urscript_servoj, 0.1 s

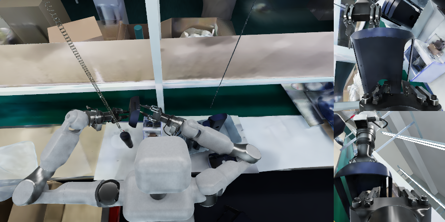R joints -8 37 -21 130 22 -12 -10, 426 95 376, 44 90 7, 52 -32 79, 37. L joints 150 3 -136 -115 -28 -17 56, 443 179 295, 40 -72 -57, -52 33 -79, 24. Camera -91 -48 1183, 52 0 -85, -4 -100 -2
servoj([-0.1460, 0.6490, -0.3653, 2.2624, 0.3765, -0.2044, -0.1758]) # right
rq_move(147) # right
servoj([2.6098, 0.0541, -2.3761, -2.0010, -0.4846, -0.2993, 0.9746]) # left
rq_move(185) # left

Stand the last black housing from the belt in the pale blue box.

servoj([-0.1246, 0.6911, -0.3793, 2.2503, 0.3654, -0.2350, -0.1772]) # right
rq_move(150) # right
rq_move(255) # left
